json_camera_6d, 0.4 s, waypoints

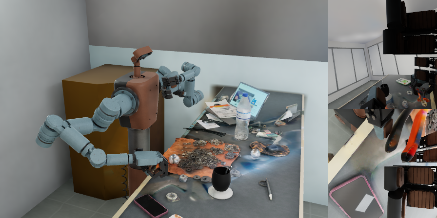R -37 298 1482, 3 94 34, -98 -4 21, 37, tips -69 -72 108, -81 -125 116, -54 -127 111, -14 -82 61, 5 -92 52. L 80 -88 1752, 63 24 -74, -76 0 -65, 78, tips -75 66 113, -90 156 115, -66 167 113, -12 82 61, 8 92 54. Base. Head -6 49. Camera 850, 0 -94 -34
{"right": {"position": [-0.037, 0.298, 1.482], "rotation": [-0.209, 0.343, -0.916, -0.977, -0.041, 0.208], "gripper": 0.037, "thumb": [-0.069, -0.072, 0.108], "index": [-0.081, -0.125, 0.116], "middle": [-0.054, -0.127, 0.111], "ring": [-0.014, -0.082, 0.061], "little": [0.005, -0.092, 0.052]}, "left": {"position": [0.080, -0.088, 1.752], "rotation": [0.154, -0.971, -0.184, -0.760, 0.003, -0.650], "gripper": 0.078, "thumb": [-0.075, 0.066, 0.113], "index": [-0.090, 0.156, 0.115], "middle": [-0.066, 0.167, 0.113], "ring": [-0.012, 0.082, 0.061], "little": [0.008, 0.092, 0.054]}, "base": [0.000, 0.000, 0.000], "head": [-0.098, 0.849]}

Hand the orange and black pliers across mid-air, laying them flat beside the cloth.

{"right": {"position": [-0.041, 0.314, 1.482], "rotation": [-0.216, 0.335, -0.917, -0.976, -0.042, 0.214], "gripper": 0.018, "thumb": [-0.069, -0.072, 0.108], "index": [-0.081, -0.125, 0.116], "middle": [-0.054, -0.128, 0.111], "ring": [-0.014, -0.082, 0.062], "little": [0.005, -0.092, 0.053]}, "left": {"position": [0.080, -0.088, 1.752], "rotation": [0.156, -0.970, -0.185, -0.760, 0.002, -0.650], "gripper": 0.081, "thumb": [-0.074, 0.066, 0.113], "index": [-0.090, 0.155, 0.115], "middle": [-0.066, 0.167, 0.113], "ring": [-0.012, 0.082, 0.061], "little": [0.008, 0.092, 0.054]}, "base": [0.000, 0.000, 0.000], "head": [-0.100, 0.848]}
